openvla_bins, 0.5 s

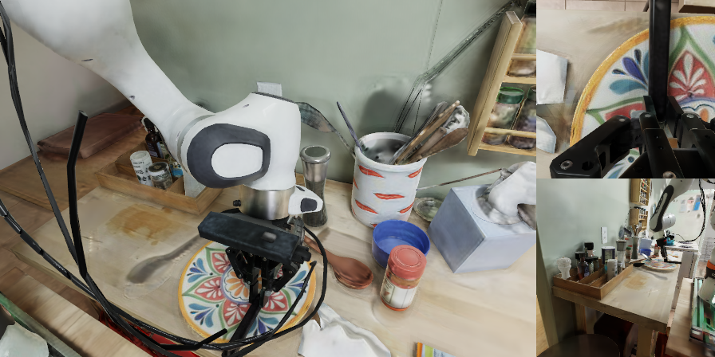R -17 209 553, -8 95 30, -90 -20 39, 17. Camera 528, -8 -81 -58

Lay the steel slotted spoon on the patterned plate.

130 128 129 128 128 128 109
